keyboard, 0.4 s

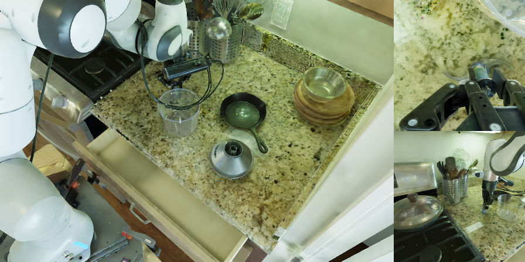R -73 804 739, -1 100 0, -92 -1 -39, 27. Camera 852, 0 83 56, 100 0 0

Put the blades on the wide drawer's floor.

> r46 x27
